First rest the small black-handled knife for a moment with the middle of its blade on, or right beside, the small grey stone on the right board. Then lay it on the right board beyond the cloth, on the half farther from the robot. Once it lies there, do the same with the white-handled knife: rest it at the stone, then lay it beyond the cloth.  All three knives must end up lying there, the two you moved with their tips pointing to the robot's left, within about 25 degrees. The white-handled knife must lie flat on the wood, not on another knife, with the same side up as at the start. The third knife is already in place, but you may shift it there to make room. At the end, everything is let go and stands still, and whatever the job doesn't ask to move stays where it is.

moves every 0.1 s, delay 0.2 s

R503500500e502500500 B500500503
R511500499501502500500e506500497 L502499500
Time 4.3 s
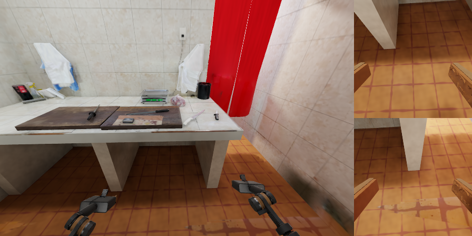C527 R601690376502568573600502495072e605651247 L390701361499568573600503498072e384654231 E500527

R525498499503504499500e514499494 L502499501
R538496499504505498500e522498491
R549494498505506498500e529496489
R559491497507507498500e535494486
R568486495508507497500e542490483
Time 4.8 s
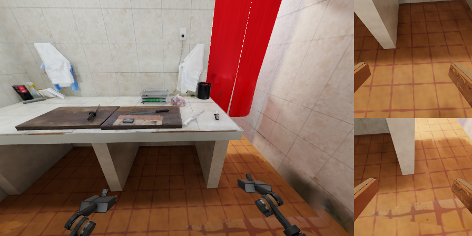C527 R614687377508564577599501490072e613650244 L390701361499568573600503498072e384654231 E500527

R573480492509507497500e546486481
R576473490509506497500e549481479
R575467489510504497500e552475478
R575459488511502496500e555468476
R571453485509500496500e554461475
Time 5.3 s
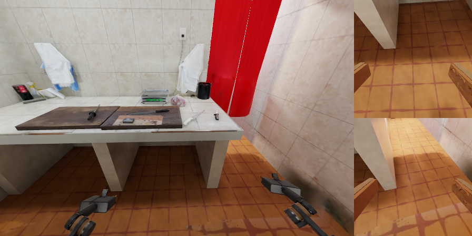C527 R651676374520549585597500478072e636642235 L390701361499568573600503498072e384654231 E500527

R564447483508498497500e553454475
R556442483508496497500e551447476
R546439483506493497500e547440477
R536439482503491497500e543433479
R526439482500489498500e537427482
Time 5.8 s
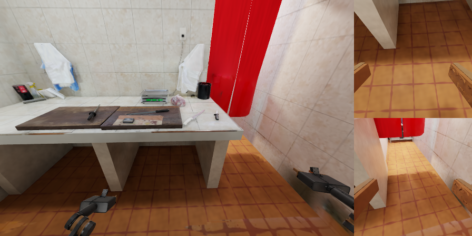C527 R685647366518532593598500481072e664618222 L390701361499568573600503498072e384654231 E500527

R517442481496489499500e531422486
R507446481493489500500e523419489
R497451481490488500500e515418494
R493454480487489500500e507417498
R486461478484490500500e499418502
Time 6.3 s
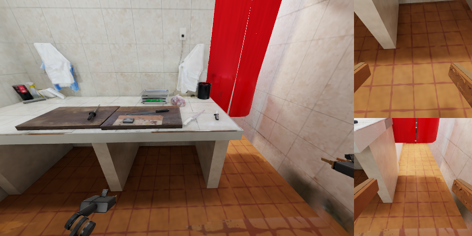C527 R694616357498536593600500502072e680578214 L390701362499568573600503498072e384654231 E500527

R483466477482493499500e492420506
R481470476480495499500e486423510
R480475475478496499500e480428514
R480478475478498498500e476435516
R480481475478500497500e472441517
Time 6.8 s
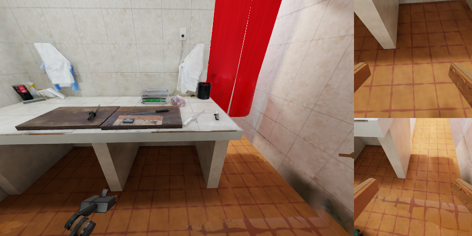C527 R686597344484565574599507516072e678536216 L390701361499568573600503498072e384654231 E500526

R481482476479502496500e469446518
R483484477481504496500e468454517
R484485478482504495500e468460517
R486487479483505495500e469466517
R488489482486505495500e473473515
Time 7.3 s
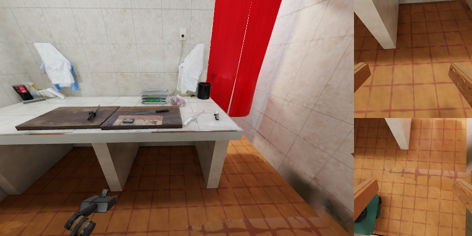C527 R675585330489589544599508509072e663507225 L390701361499568573600503498072e384654231 E500526

R489491486489504495500e476479512
R491494489491504496500e481484510
R493496491493503497500e486489508
R496499495496501498500e493495505
R498501498e498499502
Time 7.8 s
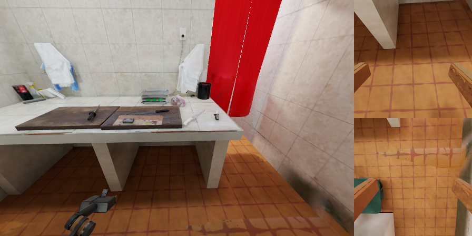C527 R670579322500597524600501499072e650494231 L390701361499568573600503498072e384654231 E500526

R498503499
R499503500
R499503500
R499503500
hold
B505501503
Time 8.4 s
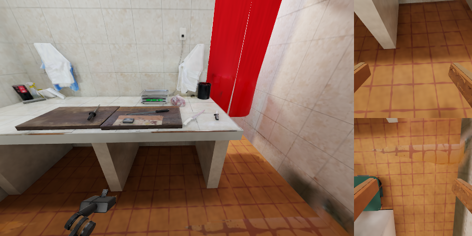C527 R670579321501598521600499498072e648493233 L390701361499568573600503498072e384654231 E500526

B510501507
B514502509
B518502511
B519503511
B520503512
B520503512
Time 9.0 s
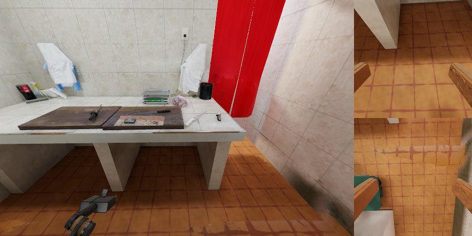C527 R675576325501598521600499499072e655489237 L395697362498568573600503500072e391651231 E500526

B520503512
B520503512
B519504512
B519504512
B519504512
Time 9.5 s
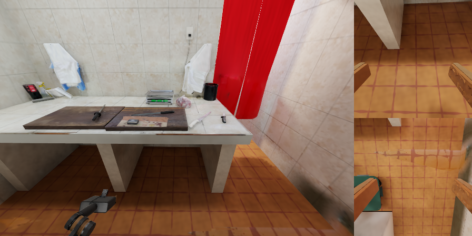C527 R675574332501598521600499500072e656488244 L395696366497568573600503501072e392649236 E500526

B519503512
B520503512
B520503512
B520503512
B520503512
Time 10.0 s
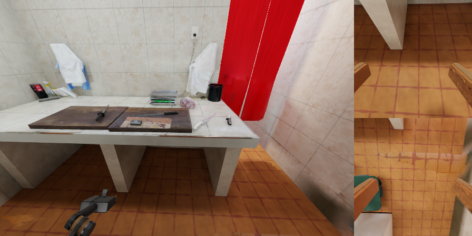C527 R675578328501598521600499499072e655491239 L394699364498568573600503500072e390652233 E500526

B520503512
B519503512
B519503512
B519504512
B520504512
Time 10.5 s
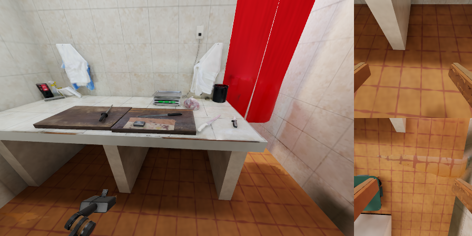C527 R675579326501598521600499499072e654492238 L394700364498568573600503499072e390654233 E500526

B520504512
B520503512
B520503512
B520503512
B520503512
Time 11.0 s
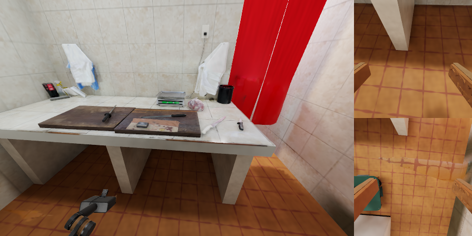C527 R671575328501598521600499500072e651489239 L390697363498568573600503500072e386650233 E500526

B520503512
B519503512
B519503512
B519503512
B520503512
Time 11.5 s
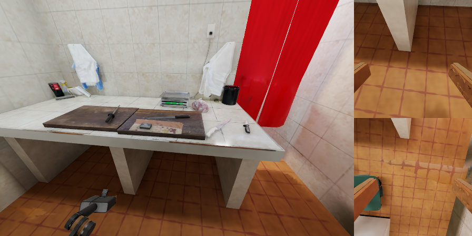C527 R672576326501598521600499499072e651489238 L392697364498568573600503499072e387651233 E500526

B520503512
B520503512
B520503512
B519503512
B519503512
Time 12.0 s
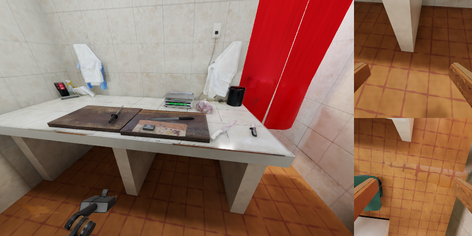C527 R675578328501598521600499500072e655491239 L394699362498568573600503500072e391653232 E500526

B520503512
B520504512
B520504512
B520503512
B520503512
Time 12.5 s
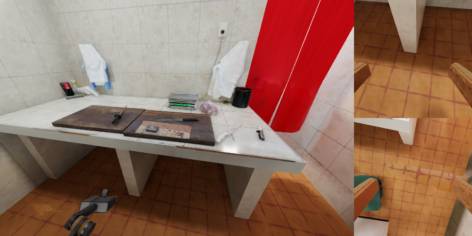C527 R673577323501598521600499498072e652490235 L393698363499568573600503498072e388651233 E500526

B520503512
B520503512
B520503512
B519503512
B519503512
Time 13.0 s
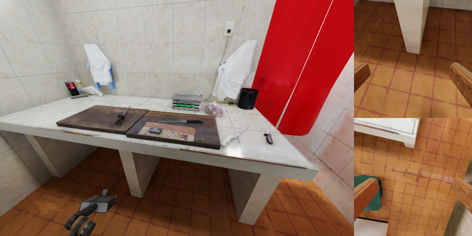C527 R672578328501598521600499499072e651491239 L392699365498568573600503499072e387653234 E500526

B519503512
B520503512
B520503512
B520503512
B520503512
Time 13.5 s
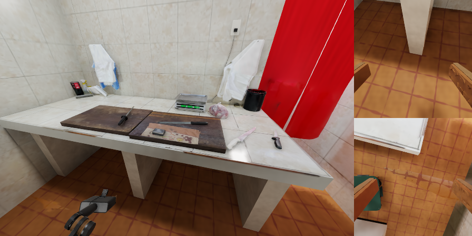C527 R674577329501598521600499500072e654491240 L393699363498568573600503500072e390652233 E500526

B520503512
B520503512
B520503512
B520503512
B520503512
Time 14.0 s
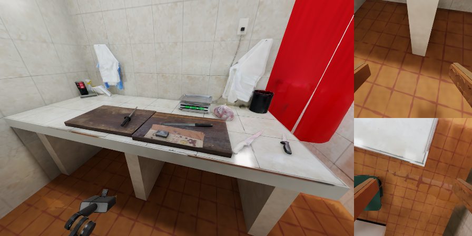C527 R673577327501598521600499499072e653490239 L393698364498568573600503500072e388652233 E500526

B520503512
B520503512
B520503512
B519503512
B519503512
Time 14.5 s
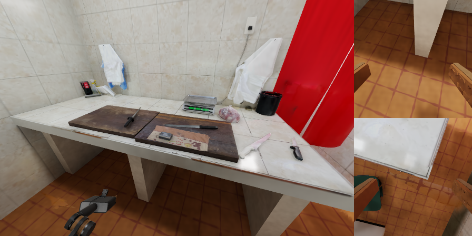C527 R671577328501598521600499500072e651490240 L390698364498568573600503500072e386652233 E500526

B519503512
B520503512
B520503512
B520503512
B520503511
